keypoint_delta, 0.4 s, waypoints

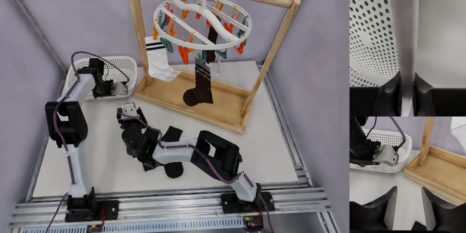R -177 694 458, -17 -4 98, 98 -8 17, 39. L -380 828 641, 1 93 35, 7 35 -93, 11. Camera 888, -2 85 52, 100 2 0

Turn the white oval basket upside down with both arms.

R500500500495500499504500501 L475493337505501494511508482
